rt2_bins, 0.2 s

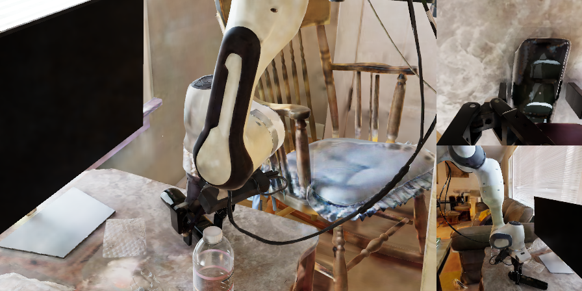R 538 -15 7, 7 -3 -100, 54 84 1, 69. Camera 182 783 702, 33 -81 -49, -93 -37 0

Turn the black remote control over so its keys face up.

0 122 132 127 122 120 128 56
